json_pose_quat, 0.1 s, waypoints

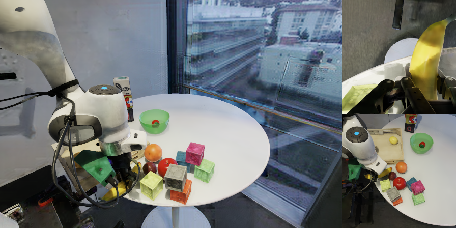R 347 -86 16, 0 0 -100, -14 99 0, 36. Camera 182 -487 510, 60 63 -48, 72 -69 -1
{"arm": {"position": [0.347, -0.086, 0.016], "rotation": [0.002, -0.068, 0.998, -0.002], "gripper": 0.036}}

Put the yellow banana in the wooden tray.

{"arm": {"position": [0.346, -0.085, 0.036], "rotation": [-0.002, -0.068, 0.998, -0.003], "gripper": 0.000}}
